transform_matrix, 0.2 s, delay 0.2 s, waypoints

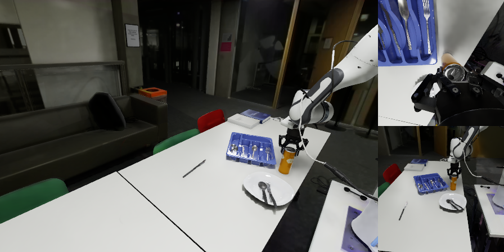R 368 -228 121, -1 -1 -100, -92 -39 1, 59. Camera 190 782 638, 61 -68 -40, -74 -68 3
matrix: 0.391 -0.920 -0.007 0.368 -0.920 -0.391 -0.007 -0.228 0.003 0.010 -1.000 0.121; gripper: 0.059

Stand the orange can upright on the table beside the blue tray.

matrix: 0.395 -0.919 -0.006 0.367 -0.919 -0.395 -0.012 -0.227 0.009 0.010 -1.000 0.122; gripper: 0.086
